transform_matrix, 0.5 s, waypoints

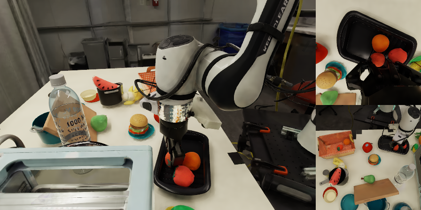R 462 182 28, 1 -3 -100, -42 91 -4, 43. Camera 398 568 439, 23 -84 -50, -97 -25 -2
matrix: -0.906 -0.423 0.013 0.462 -0.423 0.905 -0.033 0.182 0.003 -0.035 -0.999 0.028; gripper: 0.043

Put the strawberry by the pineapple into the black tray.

matrix: -0.906 -0.423 0.012 0.462 -0.424 0.905 -0.033 0.183 0.003 -0.035 -0.999 0.037; gripper: 0.063
